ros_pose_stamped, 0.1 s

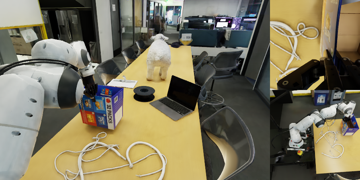R 722 225 225, 0 -17 -98, 100 4 0, 10. Camera -7 -272 706, 85 27 -44, 30 -95 -1
pose: {position: {x: 0.7220, y: 0.2250, z: 0.2249}, orientation: {x: 0.689, y: 0.720, z: -0.062, w: 0.062}}
gripper: {position: 0.0101}

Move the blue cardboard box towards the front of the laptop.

pose: {position: {x: 0.7295, y: 0.1861, z: 0.2427}, orientation: {x: 0.621, y: 0.779, z: -0.052, w: 0.068}}
gripper: {position: 0.0000}
